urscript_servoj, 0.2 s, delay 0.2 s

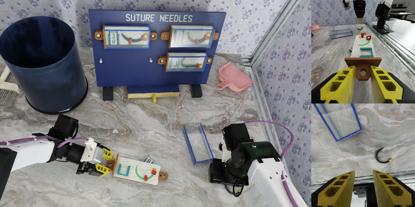R joints 4 69 47 -67 0 12, 179 -293 83, 1 -1 -100, -16 -99 0, 36. L joints -21 106 45 -10 70 70, 235 56 57, -21 -92 -34, -98 22 1, 28. Camera -1 2 841, 51 -11 -85, -4 -99 11
servoj([0.0701, 1.2104, 0.8191, -1.1633, -0.0030, 0.2128]) # right
rq_move(156) # right
servoj([-0.3686, 1.8441, 0.7794, -0.1829, 1.2134, 1.2239]) # left
rq_move(178) # left

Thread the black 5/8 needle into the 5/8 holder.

servoj([-0.3179, 1.1874, 0.7599, -1.1321, -0.0070, 0.4749]) # right
rq_move(160) # right
rq_move(218) # left
